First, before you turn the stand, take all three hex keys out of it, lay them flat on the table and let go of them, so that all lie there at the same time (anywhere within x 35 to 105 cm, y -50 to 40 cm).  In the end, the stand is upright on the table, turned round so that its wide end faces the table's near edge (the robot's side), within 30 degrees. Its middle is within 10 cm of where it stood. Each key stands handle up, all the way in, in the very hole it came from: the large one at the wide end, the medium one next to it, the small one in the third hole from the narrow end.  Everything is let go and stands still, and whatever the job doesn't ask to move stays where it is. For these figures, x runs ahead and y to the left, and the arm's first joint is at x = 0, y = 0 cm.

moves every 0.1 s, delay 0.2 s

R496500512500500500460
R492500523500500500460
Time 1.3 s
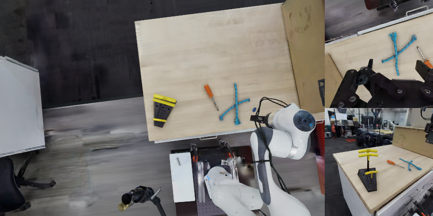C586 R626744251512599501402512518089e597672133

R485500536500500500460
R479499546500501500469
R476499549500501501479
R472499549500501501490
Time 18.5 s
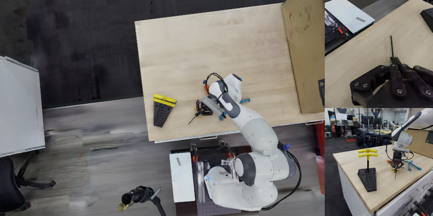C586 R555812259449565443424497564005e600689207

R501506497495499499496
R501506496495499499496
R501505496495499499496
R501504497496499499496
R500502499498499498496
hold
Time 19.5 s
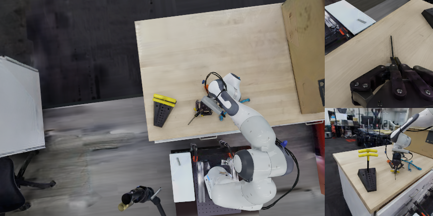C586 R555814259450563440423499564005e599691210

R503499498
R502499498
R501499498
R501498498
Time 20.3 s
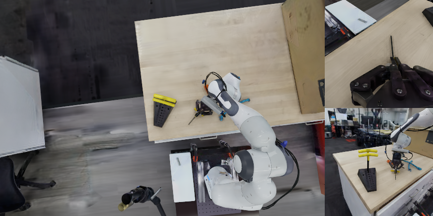C586 R556813259451563440423500564005e599691209

R500501497
R500501498
hold
R500500500500500500540
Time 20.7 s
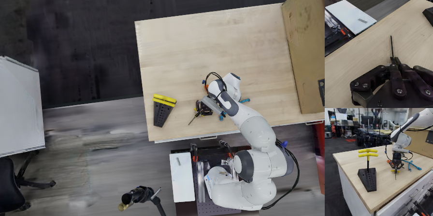C586 R556813258451563440423500564005e599691209

R500500501500500500540
R500500501500500500537
R500500501500500500527
R500500501500500500518
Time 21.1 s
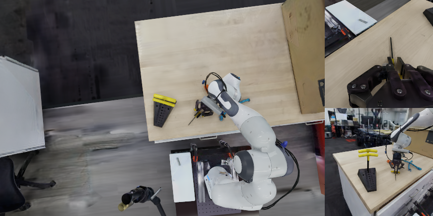C586 R556813258451563440423500564022e599691209

R500500501500500500508
hold
hold
hold
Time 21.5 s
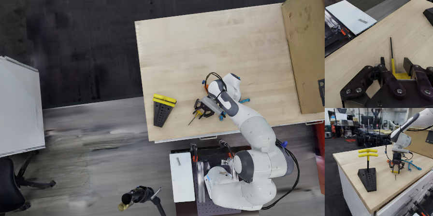C586 R556813258451563440423500564045e599690208

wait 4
R500489501501500499500
R499477501502499498500
R496466500508497494500
R492458498514495489500
R485456493519493486500
R479459490522493484500
R474464487523493483500
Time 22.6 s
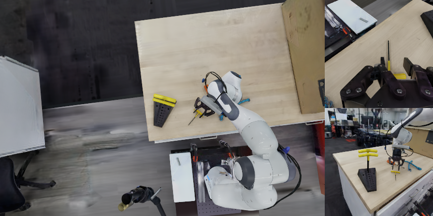C586 R555805260456570444421500561045e597685202

R473469486524493483500
R473473487524494484500
R472476488524494486500
R471478489524494487500
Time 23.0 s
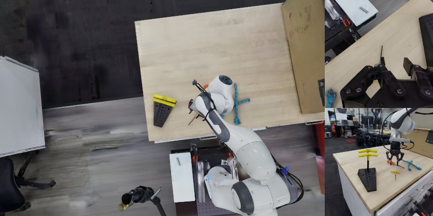C586 R546792259474587459416501555045e591676185

R470480490524493487500
R468481492525493487500
R467482493525493488500
R465483494525493489500
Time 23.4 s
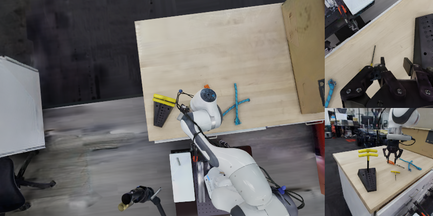C586 R536784256490597480413501549045e588671169

R465484495524493489500
R463486497524493490500
R462487499524493491500
R460489501524493492500
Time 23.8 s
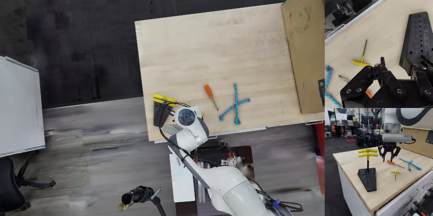C586 R525778255504600505409502542045e586670159

R459491502524492492500
R457494506524492493500
R457496508522492493500
R466501507515494496500
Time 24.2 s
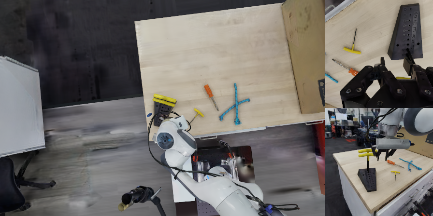C586 R514773255514594532407502536045e584670155

R470506514512495498500
R474508520511495499500
R475510522510495499500
R476511519507496499500
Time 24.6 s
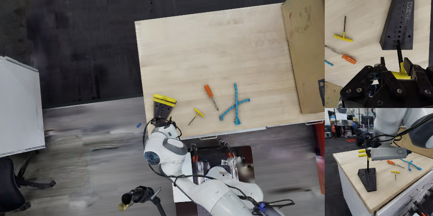C586 R506772257518583552405502531045e582671156

R480511516505496500500
R485510514504497500500
R489509513504498500500
R491509512503498499500
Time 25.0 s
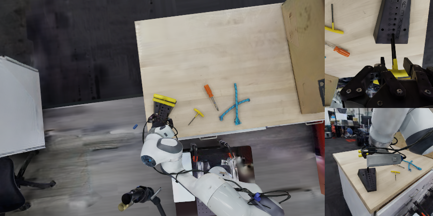C586 R502773261518577562404501527045e580671162

R492509511503498499500
R493509511503498499500
R493508508
R493507506
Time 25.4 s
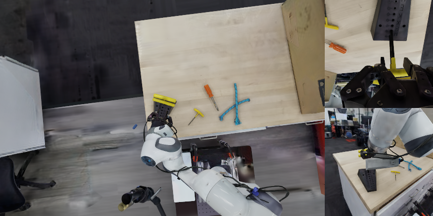C586 R501775265517572567403500525045e580672165

R494506504
R494504503
R494504503
R494504502
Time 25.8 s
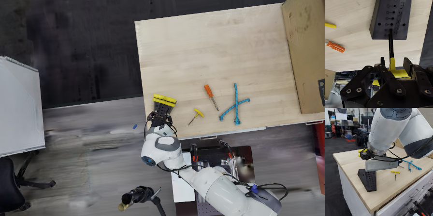C586 R501776266517571568403500525045e579672167

R495504502
R496504501
R498502501
hold
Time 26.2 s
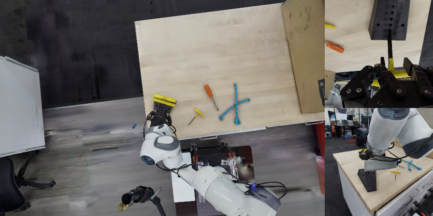C586 R500776266517572568403500525045e579672168

hold
hold
hold
R503501508
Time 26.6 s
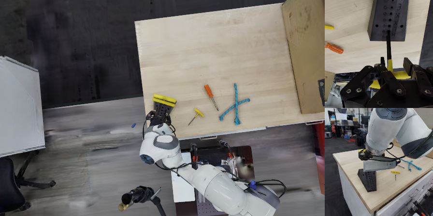C586 R500777266517572567403500525045e579673170

R505503514
R505504517
R505506517
R503507516
R502506514
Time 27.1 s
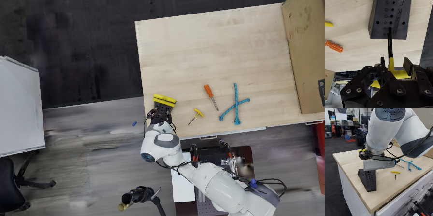C586 R501777269518571568403500525045e579673171

R501506512
R500505509
R500504508
R500504509
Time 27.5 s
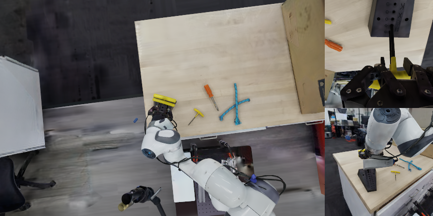C586 R502778273518571568403501525045e579674174

R500504509
R500504507
R499504505
R498503503
